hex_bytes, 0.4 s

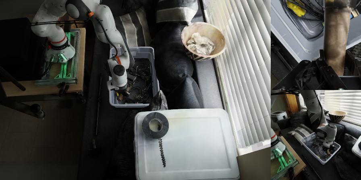R -103 1247 587, -1 100 0, 87 1 -49, 39. Camera 1149, 0 89 45, 100 0 0

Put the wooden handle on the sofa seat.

5957B67F980A7F573DF51
